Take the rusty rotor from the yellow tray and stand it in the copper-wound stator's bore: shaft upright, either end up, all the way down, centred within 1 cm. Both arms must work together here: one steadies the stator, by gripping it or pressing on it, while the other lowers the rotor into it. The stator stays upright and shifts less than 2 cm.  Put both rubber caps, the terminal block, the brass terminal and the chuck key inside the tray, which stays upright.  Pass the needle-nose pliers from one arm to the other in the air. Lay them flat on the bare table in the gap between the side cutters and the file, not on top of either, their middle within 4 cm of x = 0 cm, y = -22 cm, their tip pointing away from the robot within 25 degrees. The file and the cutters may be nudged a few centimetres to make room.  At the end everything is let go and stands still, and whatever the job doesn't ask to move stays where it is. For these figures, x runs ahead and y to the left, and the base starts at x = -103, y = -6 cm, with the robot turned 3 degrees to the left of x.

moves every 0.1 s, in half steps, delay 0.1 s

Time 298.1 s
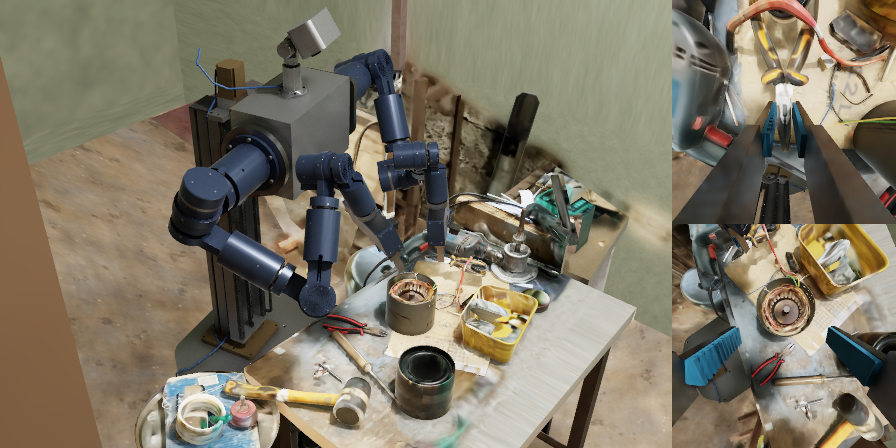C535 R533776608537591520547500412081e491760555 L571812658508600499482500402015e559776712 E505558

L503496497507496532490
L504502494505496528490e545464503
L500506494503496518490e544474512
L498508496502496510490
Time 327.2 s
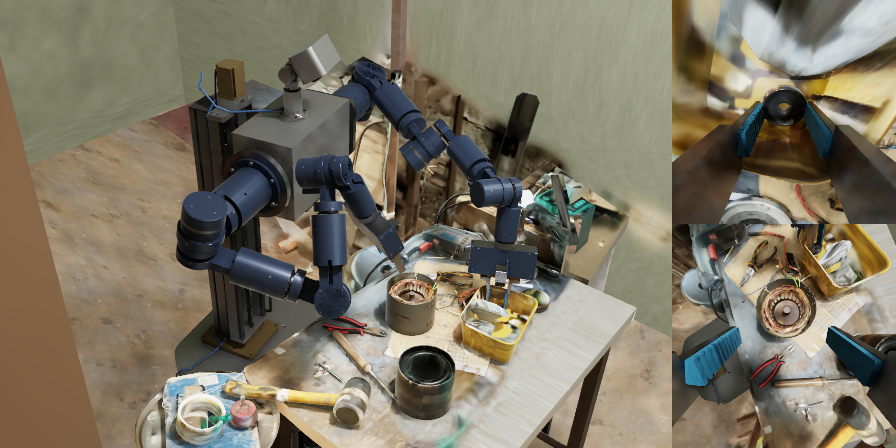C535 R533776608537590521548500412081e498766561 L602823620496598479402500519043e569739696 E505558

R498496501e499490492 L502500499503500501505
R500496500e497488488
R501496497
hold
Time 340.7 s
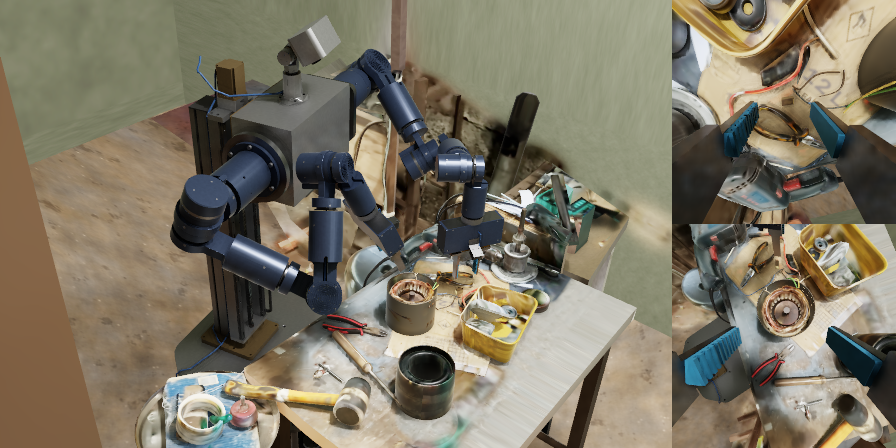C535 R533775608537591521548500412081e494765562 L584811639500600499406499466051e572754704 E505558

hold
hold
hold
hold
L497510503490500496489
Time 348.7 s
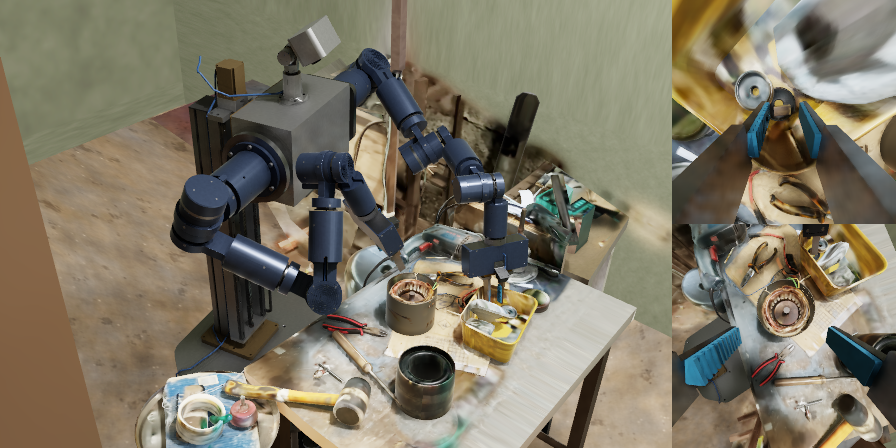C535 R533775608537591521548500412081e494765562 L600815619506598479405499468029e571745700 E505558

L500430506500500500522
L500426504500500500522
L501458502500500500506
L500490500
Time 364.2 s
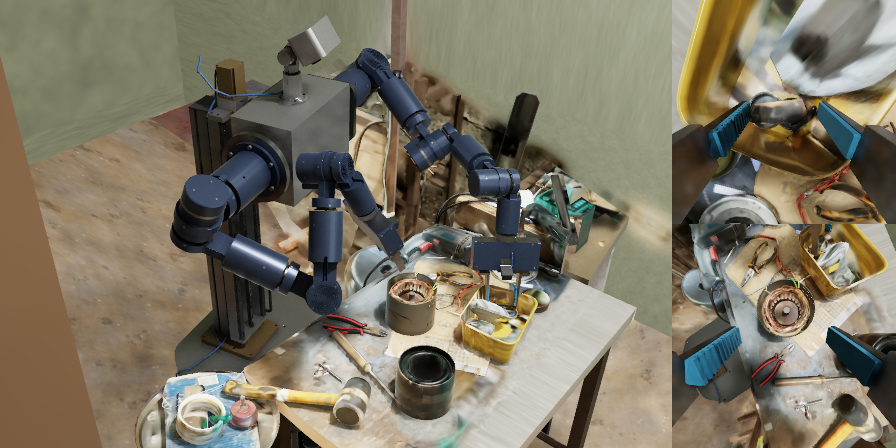C535 R533775608537591521548500412081e494765562 L604815617499595469400500503065e575745703 E505558

L499406509
L500444506e513468505
L501486502e505486502
hold
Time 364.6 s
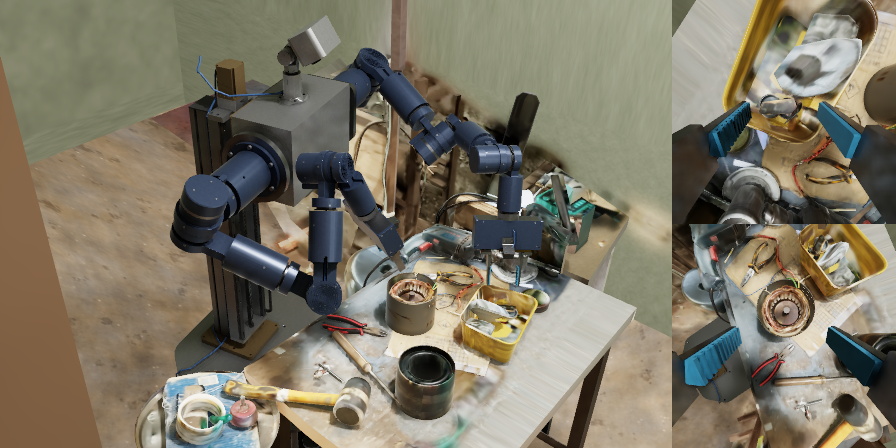C535 R533775608537591521548500412081e494765562 L603802618499595469400500504065e578740704 E505558

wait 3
Le499496498
L494500502503498501500e499498498
L491500504503494503500e497502497
L484498504503490503500e497506499
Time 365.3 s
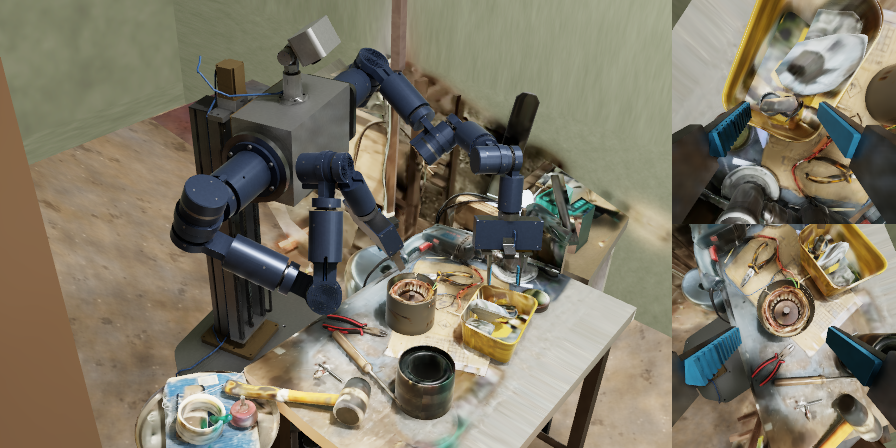C535 R533775608537591521548500412081e494765562 L604802619499595470400499501065e578740705 E505558

L480498508505488502500e498508501
L476500510505488502500e497510499
L472500511508486503500e495510498
L471500514508482503500e494510496
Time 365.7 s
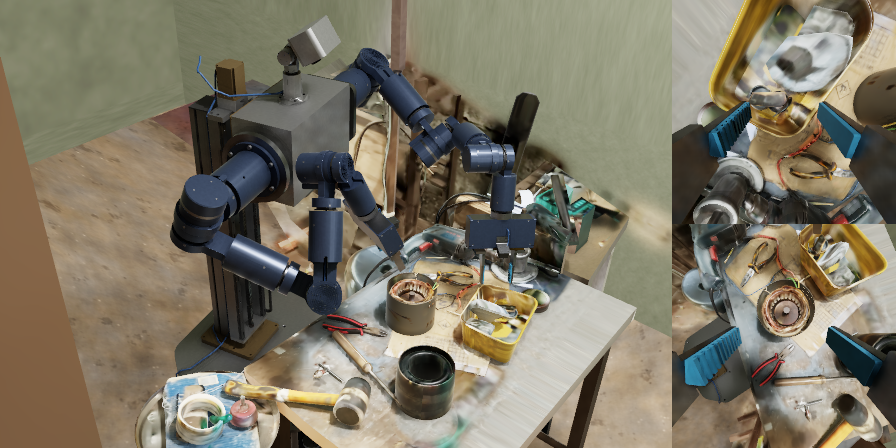C535 R533775608537591521548500412081e494765562 L599802620499596474400497491065e577742704 E505558

L467498514507480501500e496514500
L465500519510478502500e495514498
L463498522509476501500e493514499
L463496522508476499500e493516499
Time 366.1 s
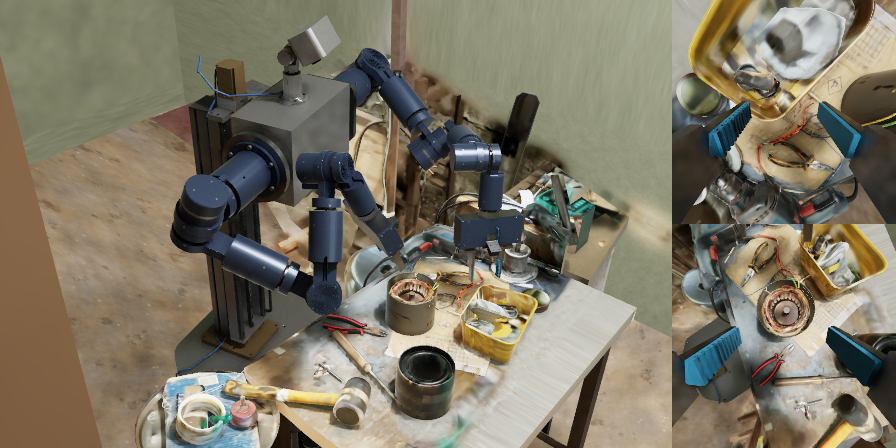C535 R533775608537591521548500412081e494765562 L592801624501598480404496474065e576745704 E505558

L462496524508474499500e492516497
L461494527508472499500e492518497
L462494529506472498500e490518498
L462494529505470496500e491518499
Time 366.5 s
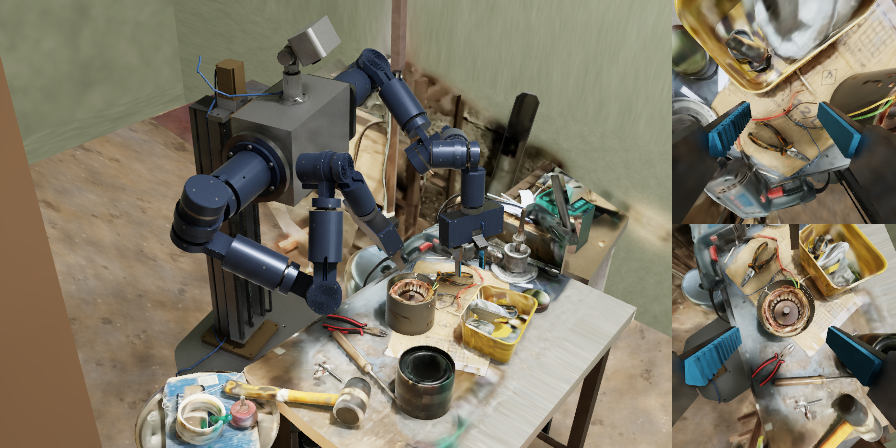C535 R533775608537591521548500412081e494765562 L583800630506599487412499453065e574748703 E505558

L465492532505470496500e490516498
L467490531505470496500e490516498
L468492533502468495500e490516498
L468490533500468494500e491520499
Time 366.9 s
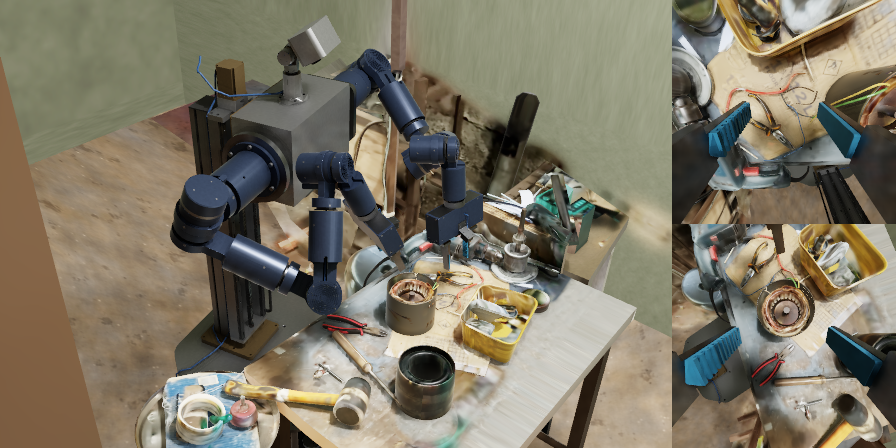C535 R533775608537591521548500412081e494765562 L575798637513599493428504430065e572753703 E505558

L471488534499470492500e488518498
L474488532499470492500e488516498
L476490531497470493500e488514498
L478488531495472493500e491514499
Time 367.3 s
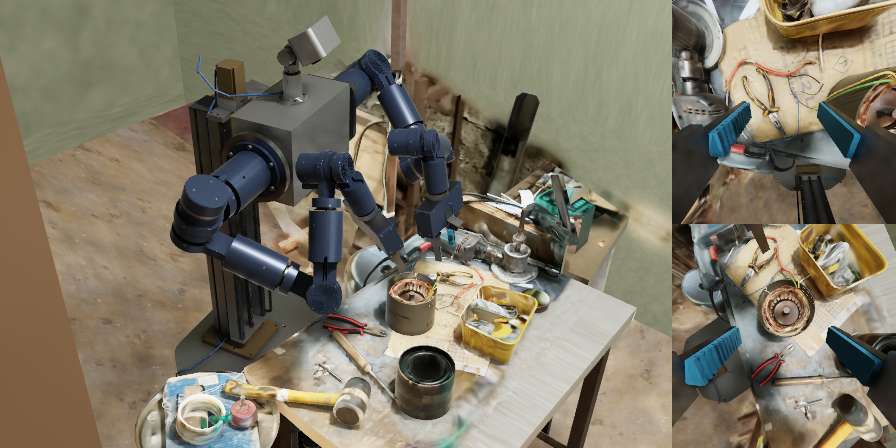C535 R533775608537591521548500412081e494765562 L570795644519598495446507416065e570756703 E505558

L481488532495472493500e490514498
L482488529495474493500e488514498
L485490526496478495500e490512498
L487492525494478496500e493510499
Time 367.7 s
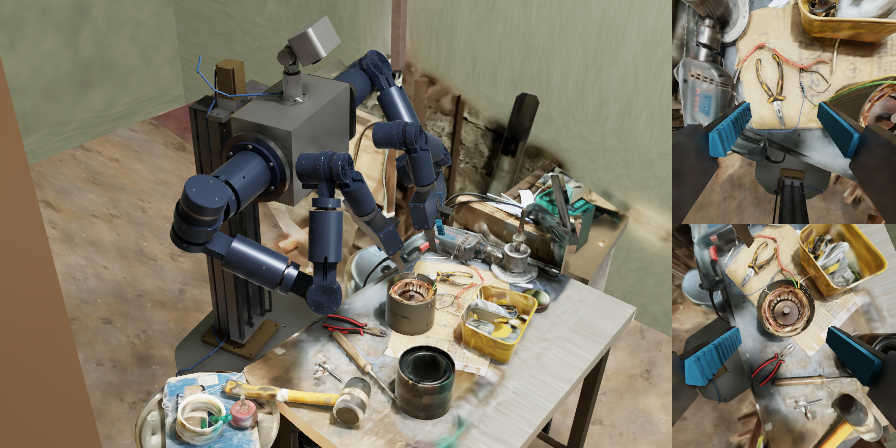C535 R533775608537591520548500412081e494765562 L566793650525597496465505406065e568759703 E505558

L488490522494480496500e494510500
L491492519496484495500e493508499
L494494516496486495500e496508500
L495494513495490498500e496506502
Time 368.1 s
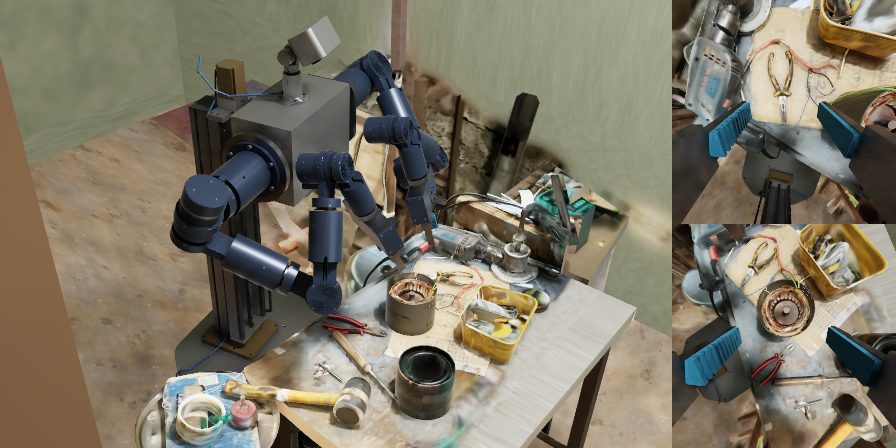C535 R533775608537590521548500412081e494765562 L563791654529596496480502402065e567761702 E505558

L498496510497494499500e493508499
L498500505e485514495
Le477520497
Re493496499 Le473520498
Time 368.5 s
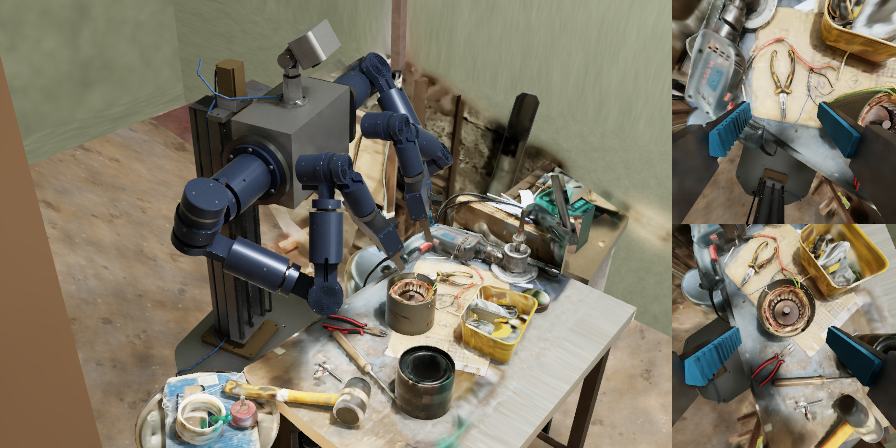C535 R533776608537590521548500412081e495766562 L562790656529595495484500401065e569760702 E505558

Re493492499 Le471520499
R500496500e493492499 Le471520499
Re493492499 Le471520499
Re493494499 Le471520499
Re491494499 Le471520499
Re490496498 Le471520499
Re490496498 Le471520499
L500512500500498500492
L500524500500498500492
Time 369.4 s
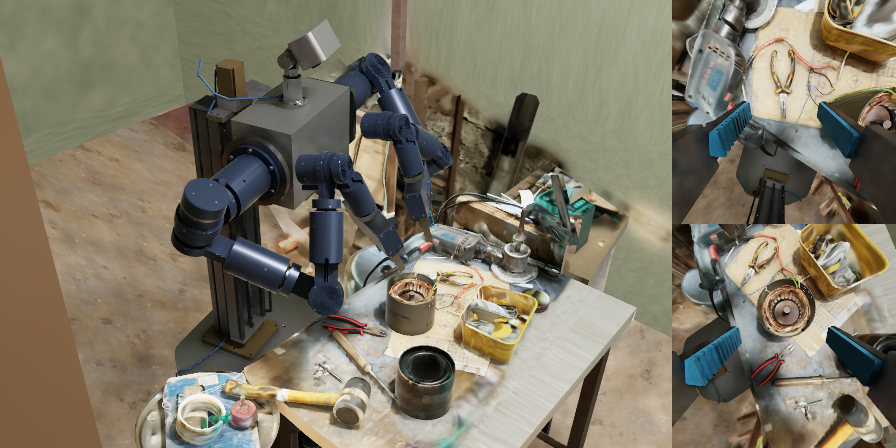C535 R533775608537590521548500412081e495766563 L562790656529595495484500401062e569760702 E505558

L500528500
Re503502503 L500532500e490536506
L498522501
L500524500500500500492e493526505
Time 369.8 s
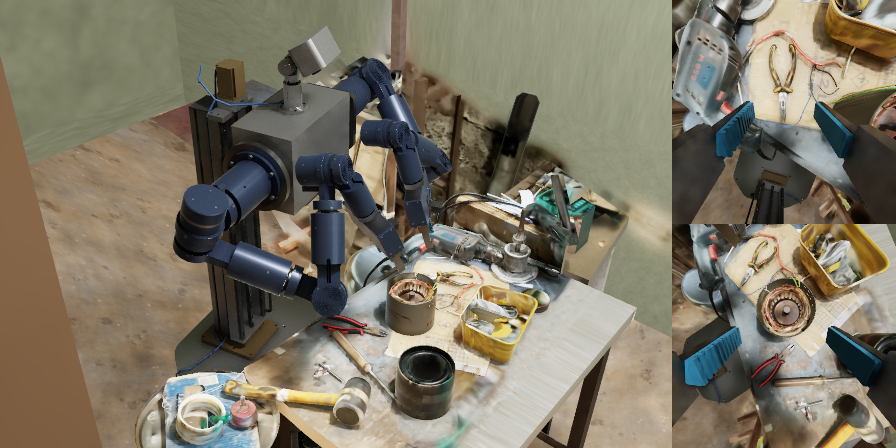C535 R533776608537590521548500412081e497767563 L562795656529596495484500401058e568766703 E505558

R500492500 L500526500500500500492
R500490500 L498528501
R500494500 L500532500e490536506
R500492500 L500522500
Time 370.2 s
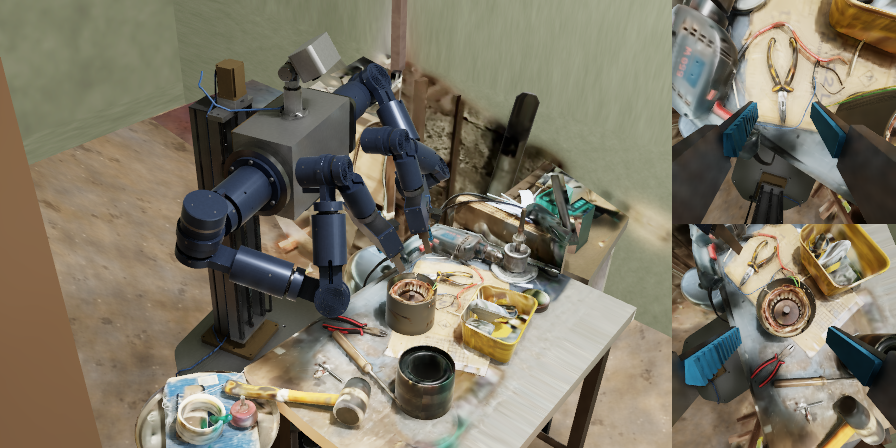C535 R533776608537590521548500412081e498768564 L562801656529596495485499401051e568771703 E505558

R499496503 L500522500500500500492
R500490500e508496514 L500526500500498500492
R500490500e509496516 L498530501
R498494501 L498530501
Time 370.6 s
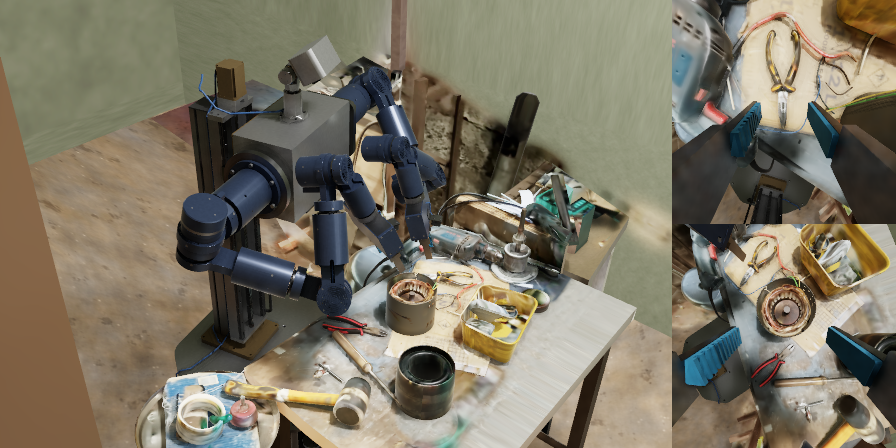C535 R533776608537590521548500412081e499768565 L563806656528596495486500401045e566777704 E505558

L499522503
L499520503499500498493
L498526501499500498493
L498530501
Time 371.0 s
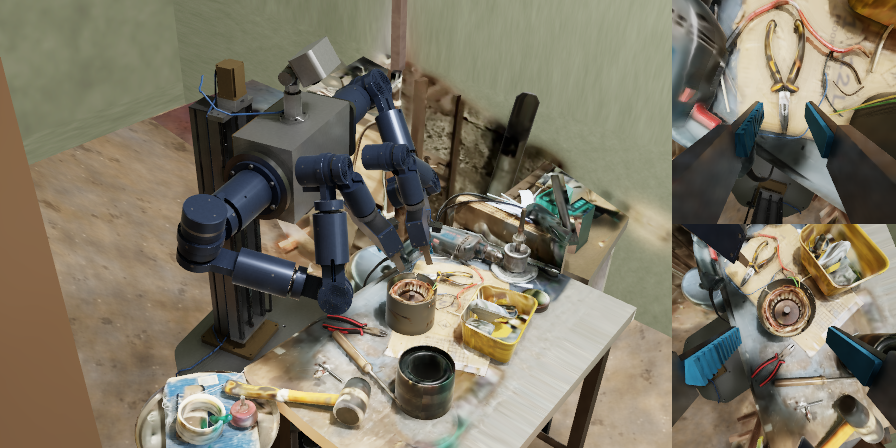C535 R533776608537590521548500412081e500768566 L563812656528596495486499401039e562783706 E505558

L498530501
L498520501
L500520500
L503526501
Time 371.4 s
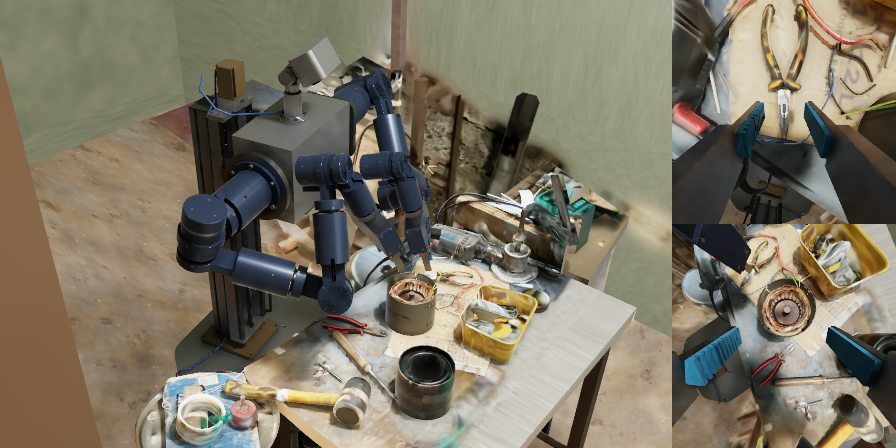C535 R533775608537590521548500412081e500768566 L563816656529596496486500401039e557789707 E505558

L503528501
L502518499
L504518498
L506524500
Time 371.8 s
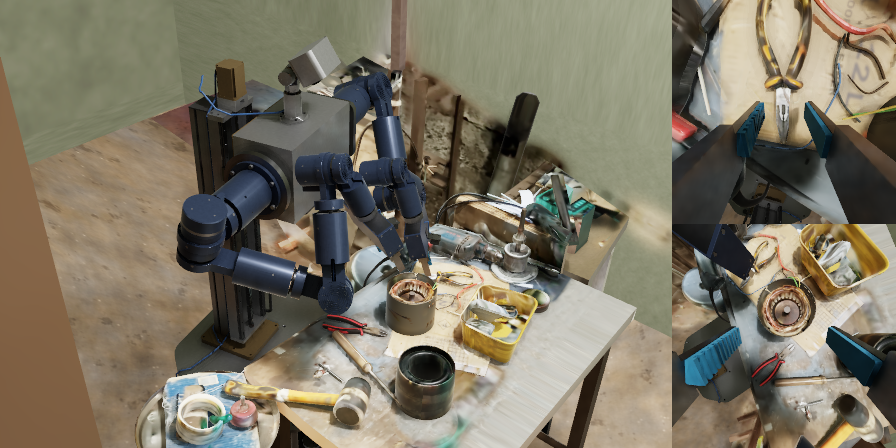C535 R533775608537590521548500412081e500768566 L563821656529596495486499401039e555792708 E505558

L506520500
L504516498
L504512498
L502508499
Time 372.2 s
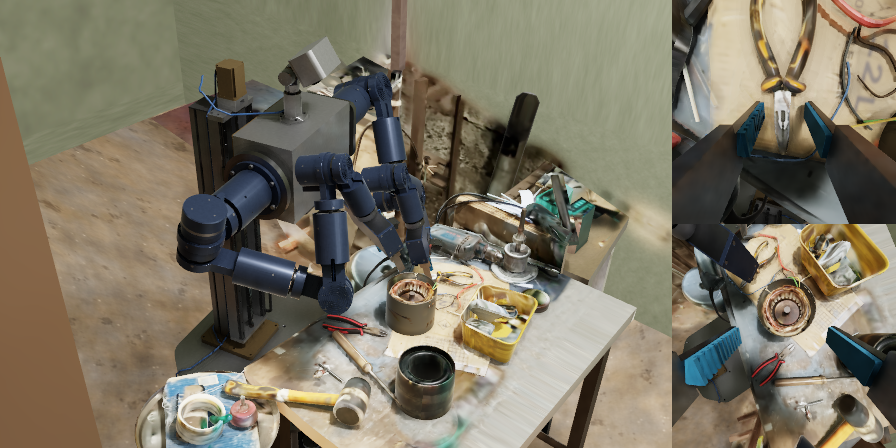C535 R533775608537590521548500412081e500768566 L564825656529596495486499401039e555794710 E505558

hold
hold
L500500500501500502462
L500500500501500502462
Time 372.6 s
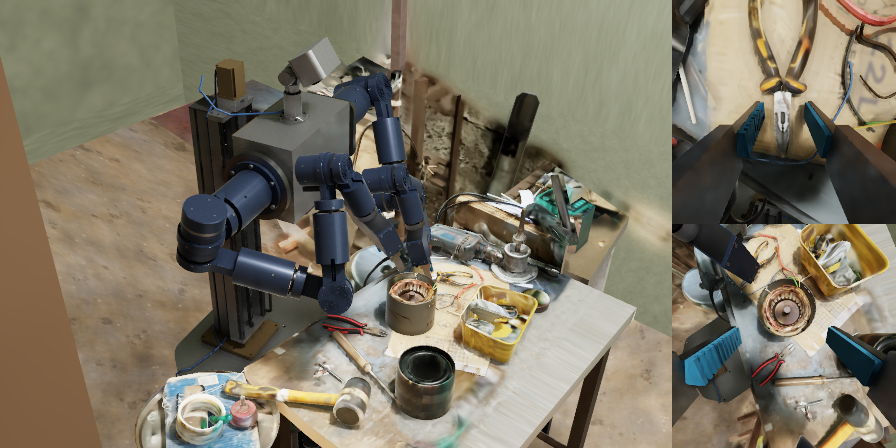C535 R533775608537590521548500412081e500768566 L564825656529596495486499401029e555794710 E505558

L500500500500500500481
L500500500500500500485
L500502500500500500485
L500500500500500500485
L495494504
L490490506
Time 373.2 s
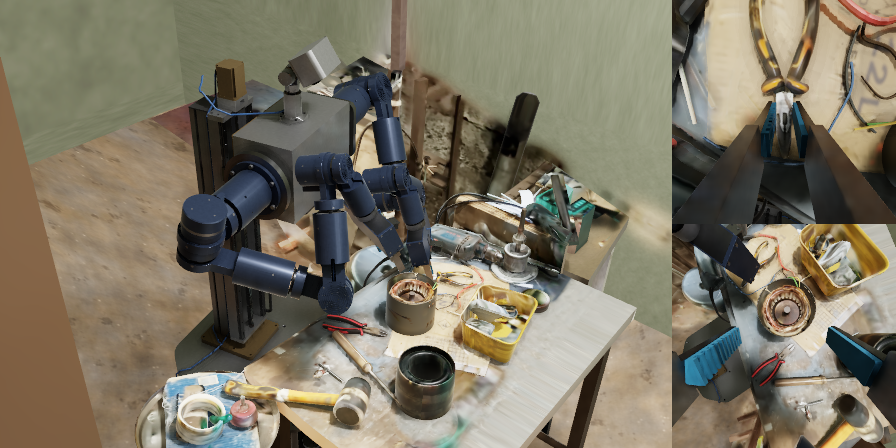C535 R533775608537590521548500412081e500768566 L564825656529596496486500401016e555794710 E505558

L493480505
L498470501
L508456494
L517446489
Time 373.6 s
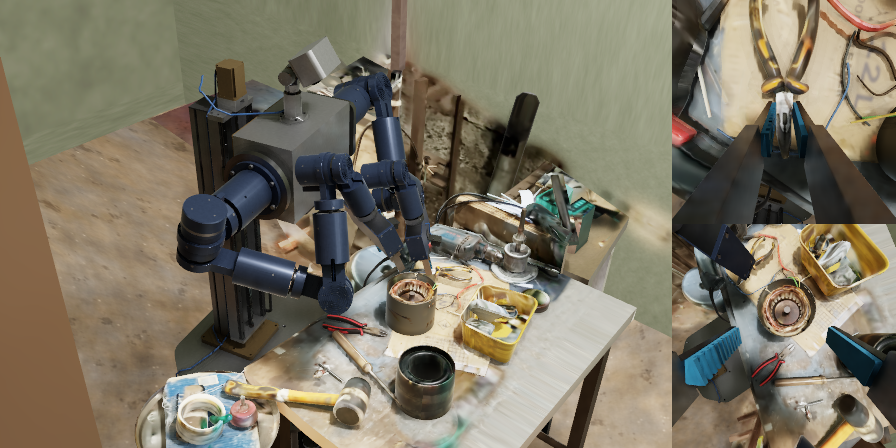C535 R533775608537590521548500412081e500768566 L564820657529596496486500401016e554793708 E505558

L512468493
L504492498
hold
hold
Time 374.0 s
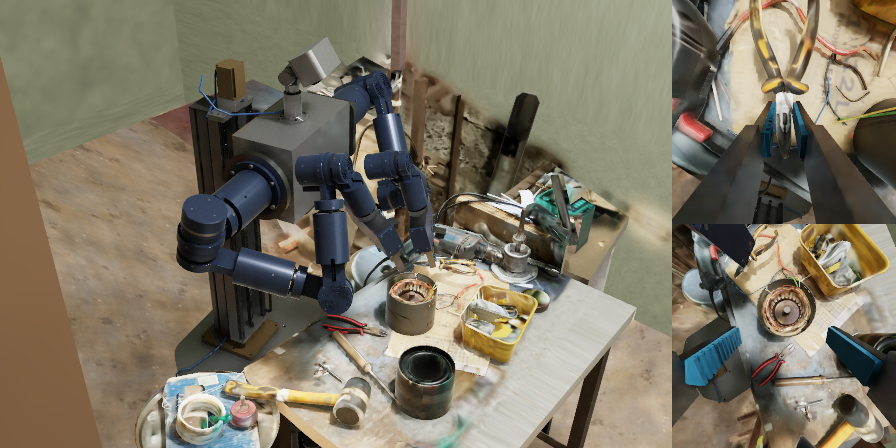C535 R533775608537590521548500412081e500768566 L566814655529596495485500401016e558788706 E505558

L502498499500504500490e503500501
L506494498501512502490e512494502
L510488494503522503490e520486502
L513482490503532503490e529480503
L517474489502542506490e535474507
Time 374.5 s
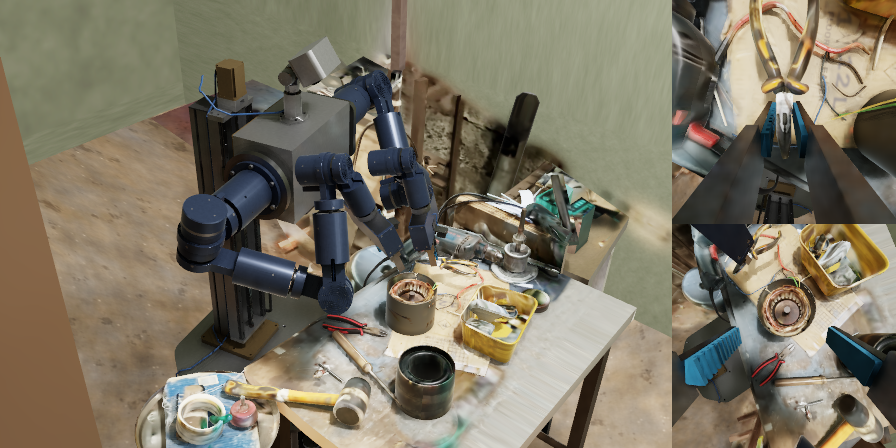C535 R533775608537590521548500412081e500768566 L567812654526596494473501404016e560785706 E505558

L517466489502548506490e540468507
L516460487502550504490e542462508
L514456488501554502490e542458508
L512450488498554501490e541458511
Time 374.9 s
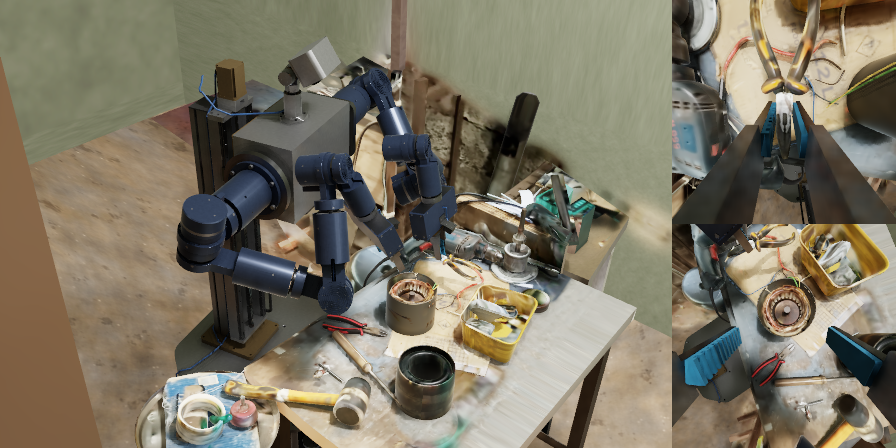C535 R533775608537590521548500412081e500768566 L570805652519597487438501422016e569778708 E505558

L511448489496552502490e539456510
L507448491496550500490e535458511
L503452492495544498490e530462509
L500458496495536498490e523468508
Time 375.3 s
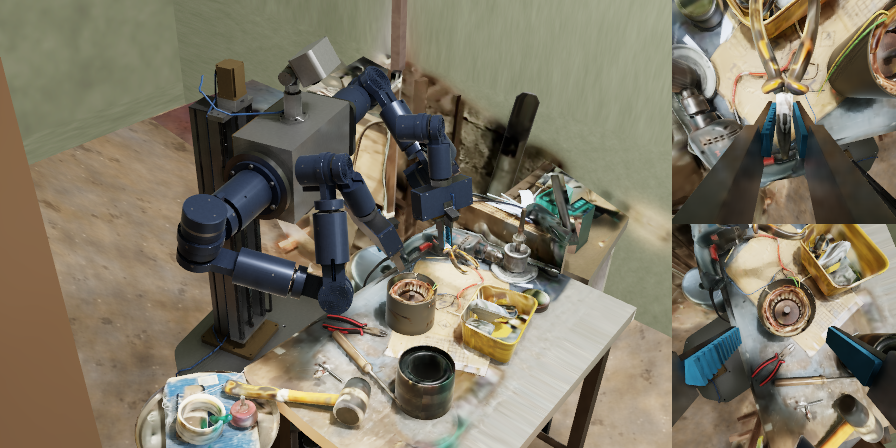C535 R533775608537590521548500412081e500768566 L572794650511597478412500452016e577770710 E505558

L501468497497526499490e518474506
L501482497497514499490e510484504
L499492498e503496501
hold
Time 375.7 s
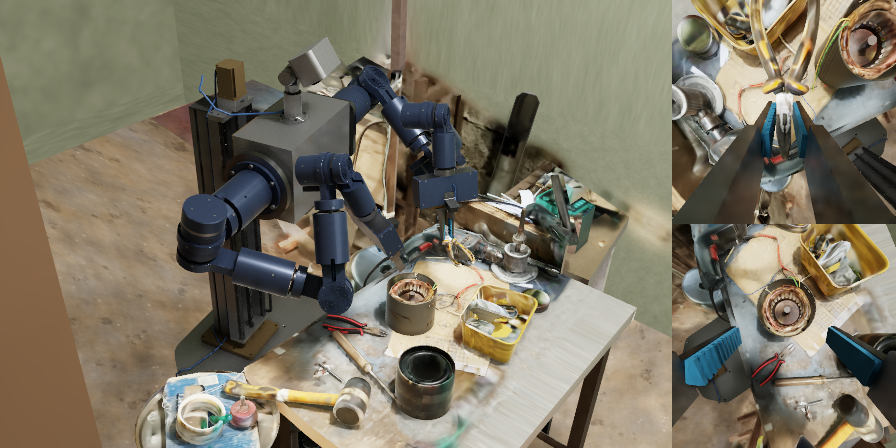C535 R533775608537591521548500412081e500768566 L572788649508596474405499468016e580765711 E505558

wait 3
L499500498502502499490e499498498
L498500494502506499490e498496496
L498500490502512499490e498496494
L496500484504518500490e496492491
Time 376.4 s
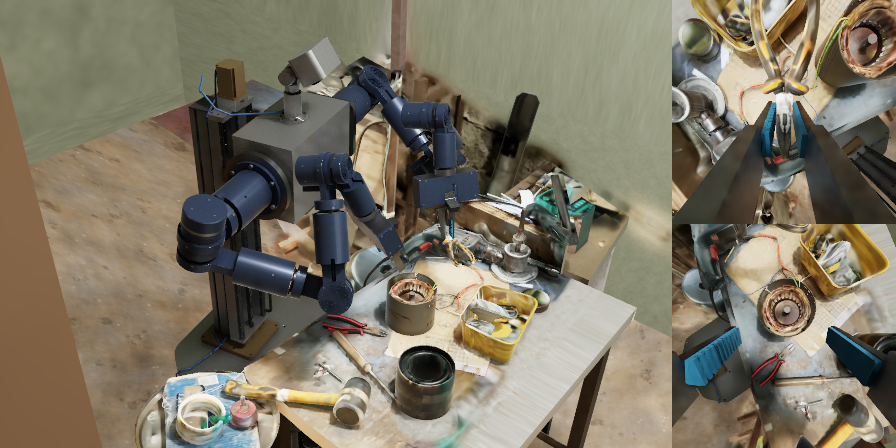C535 R533775608537590521548500412081e500768566 L572788649508596475404500471016e580764711 E505558

L492500482504522500490e495486489
L491498478504528498490e495484487
L491498473504532500490e491482484
L488498470504534500490e490480480
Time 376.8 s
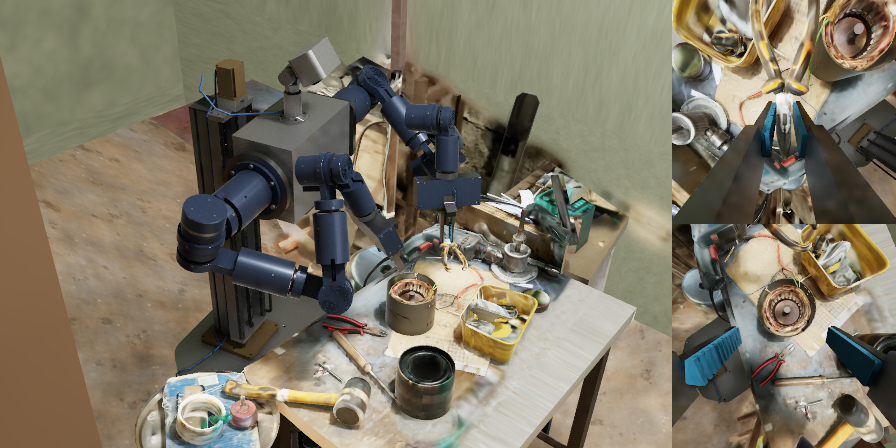C535 R533775608537591521548500412081e500768566 L570788643503597477400501494016e579761708 E505558

L485498469504536500490e490478480
L484498468504540500490e490476480
L483498468503542501490e487474479
L481498469502542504490e487476479
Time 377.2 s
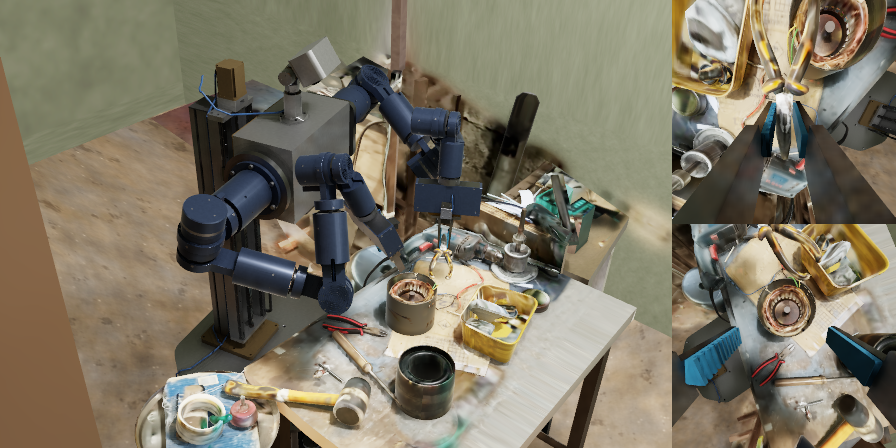C535 R533775608537591521548500412081e500768566 L568788638497598480402501521016e577757704 E505558

L481498469502542504490e485474480
L481500469501542502490e485474480
L477500471499540503490e483474481
L478498472498540505490e484476483
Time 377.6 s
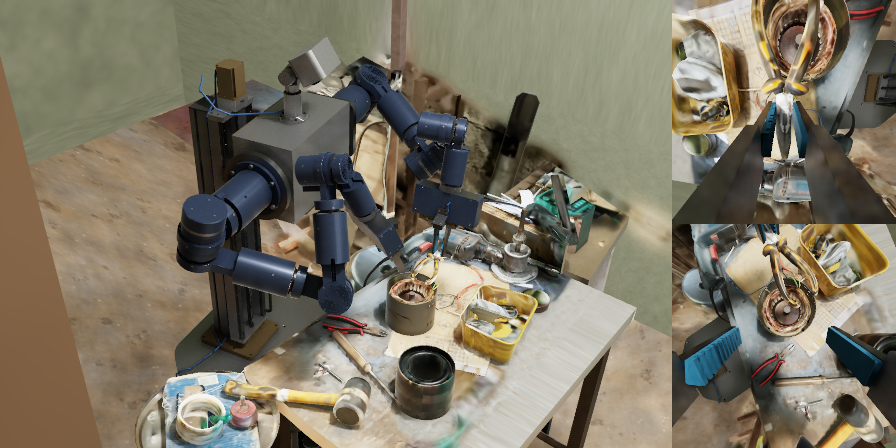C535 R533775608537591521548500412081e500768566 L563788631488598483414499552016e574751700 E505558

L479500476497538503490e484476483
L478500479497536503490e485478485
L478500479497534503490e483478485
L481500480495530504490e486482488
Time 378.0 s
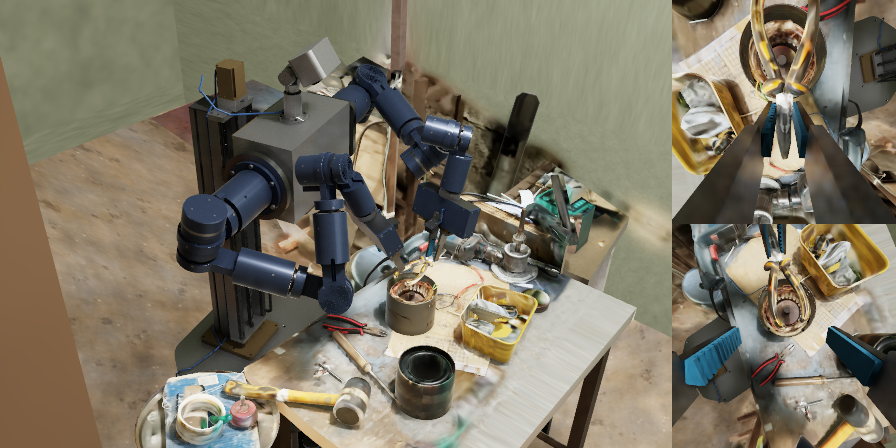C535 R533775608537591521548500412081e500768566 L559788626480597485434498575016e570747697 E505558

L483502485495526504490e487484490
L486502488497522503490e490486491
L489502489496518502490e490488491
L491500493498512501490e493492494
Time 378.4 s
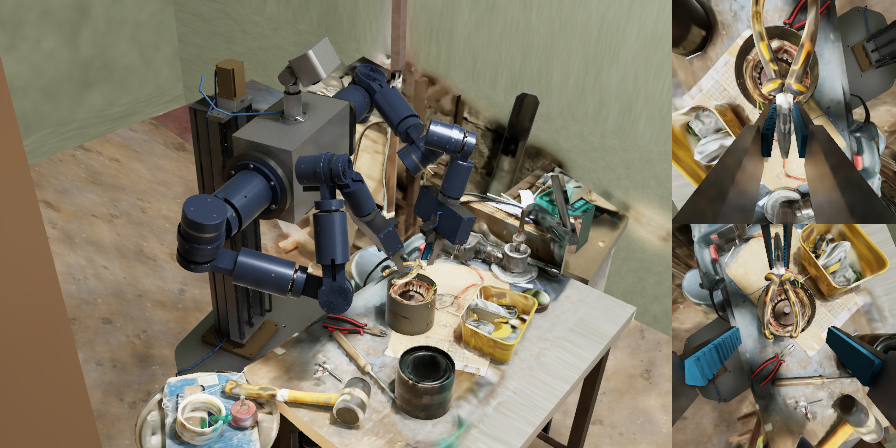C535 R533775608537591521548500412081e500768566 L556788622475596486450499587016e568743695 E505558

L494500496501506502490e494494496
Le499498498
hold
hold
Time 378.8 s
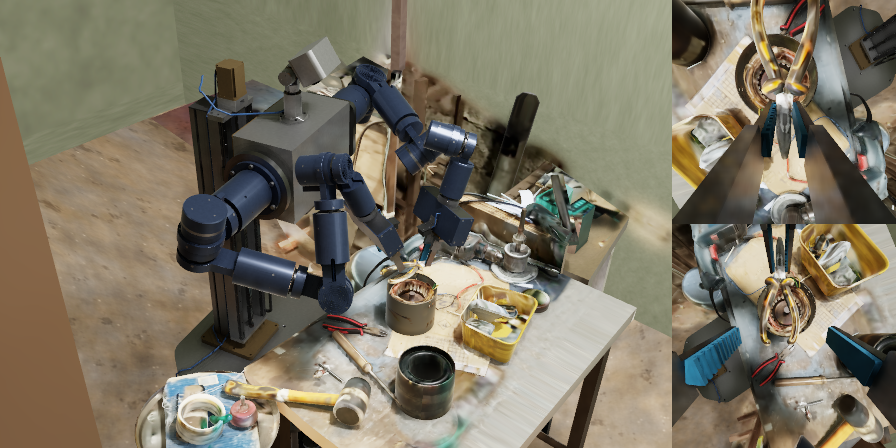C535 R533775608537591521548500412081e500768566 L554788622473596487453499588016e567742694 E505558

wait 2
R506512504
R509522507499500503500
R508524508e492498471
R508522508499500503500e491494463
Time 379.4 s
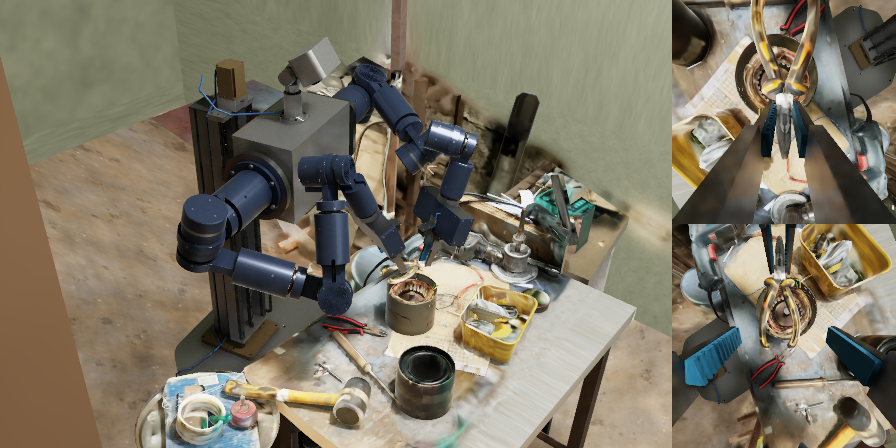C535 R534778609537591521548501412081e499769566 L555788622473596487453499588016e567742694 E505558

R508522503
R508520503498498501500
R507518506
R504514505499500503500
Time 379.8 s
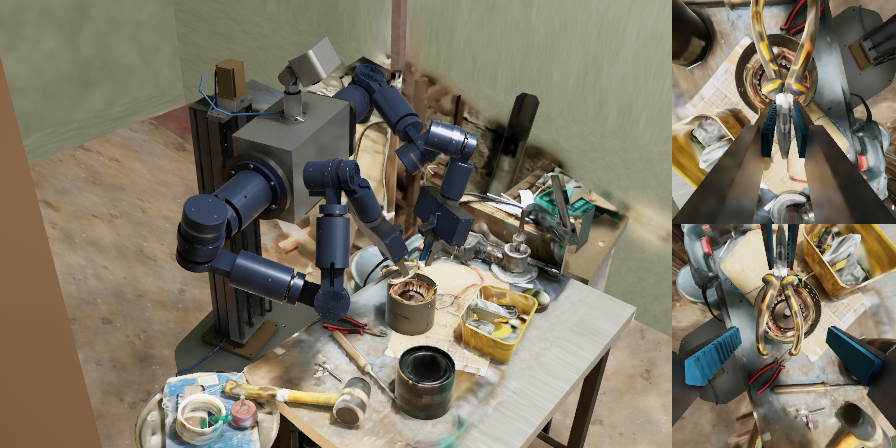C535 R536782611536591520549500413081e498769562 L555788622473596487453499588016e567742694 E505558

R503510503e497496488
R503510503e496498486
R504512500500500500495
R505512502500500500495
